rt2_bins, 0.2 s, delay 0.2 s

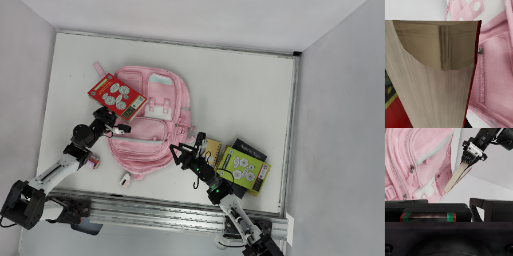R 318 -62 182, 54 79 -30, -8 41 91, 66. L 457 205 140, 85 -43 -30, -28 11 -95, 19. Camera 357 -126 1174, 4 1 -100, 10 -99 -1

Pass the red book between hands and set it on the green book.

0 131 135 130 143 133 125 79 113 116 123 129 127 121 255
